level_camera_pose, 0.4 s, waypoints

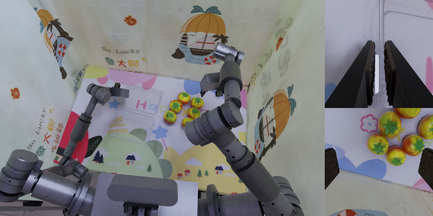R 241 935 498, -11 99 8, -97 -9 -22, 78. L -205 1145 593, 32 87 37, 94 -26 -21, 8. Camera 1180, 1 91 41, 100 -1 0
R560734374489599508403491478078 L449786398532587537594474479008

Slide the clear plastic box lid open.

R551746380490598518438508422078 L449786398532587537594474479000
